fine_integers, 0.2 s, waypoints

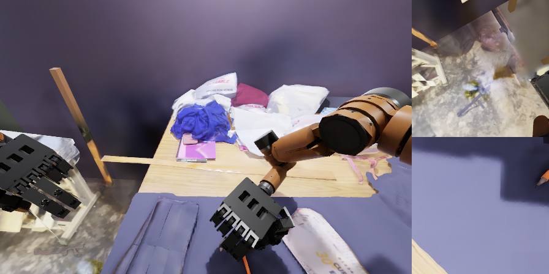R 310 -95 35, -9 12 -99, 19 -97 -14, 28, tips -95 -80 143, -88 -104 145, -65 -122 144, -37 -90 42, -19 -109 35. L 398 471 138, 2 11 -99, 22 -97 -11, 101, tips -97 62 158, -140 167 148, -116 190 146, -37 90 42, -18 109 35. Base. Camera 92 0 601, 80 -1 -60, -1 -100 0
30968,-9493,3463,-29915,-3003,1162,2771,-9494,-7964,14289,-8835,-10395,14519,-6514,-12187,14402,-3726,-9024,4227,-1891,-10886,3477,39755,47117,13848,-30110,-3389,-424,10135,-9738,6237,15833,-13958,16734,14763,-11626,18956,14591,-3692,9049,4230,-1846,10905,3471,0,0,0

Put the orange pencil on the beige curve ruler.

30920,-9549,2828,-29950,-3045,1145,2749,-9509,-7971,14282,-8887,-10467,14545,-6525,-12176,14339,-3725,-9038,4262,-1894,-10899,3495,39732,47128,13849,-30113,-3383,-421,10040,-9772,6192,15865,-13967,16726,14709,-11628,18951,14576,-3684,9054,4269,-1820,10894,3534,-1,0,-4
